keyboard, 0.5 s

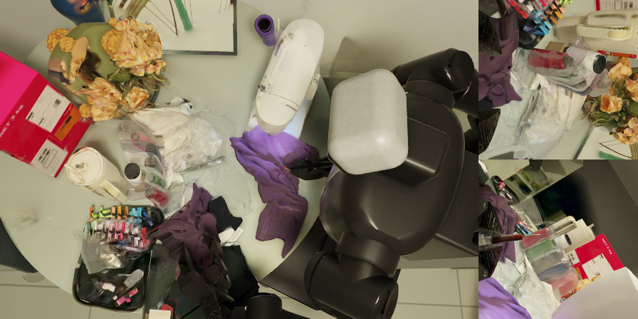R 164 1101 293, -100 6 -8, -4 46 89, 9. L -119 1044 77, -37 55 75, 80 -23 56, 58. Camera 1258, 0 96 28, 100 0 0

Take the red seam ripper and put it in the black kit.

R> a19 f2 s8 k2 e1 j1 x9 L> d16 f5 w20 i1 e1 l1 x8
